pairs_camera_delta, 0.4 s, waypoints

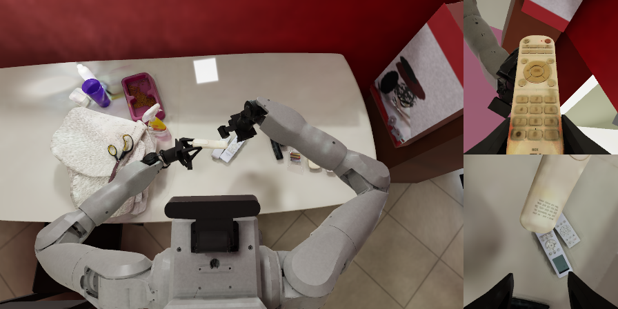R 18 -77 1109, -32 38 87, -45 -87 21, 49. L -133 -40 1122, 93 -35 -16, -16 -72 68, 44. Camera 1302, 1 -31 -95

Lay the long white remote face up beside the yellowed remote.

R: position x=+23 y=-16 z=+53 rotation rx=+4.1 ry=+3.8 rz=-7.5 grip=+8 | L: position x=-6 y=+2 z=+15 rotation rx=-12.0 ry=+2.4 rz=-0.7 grip=-44
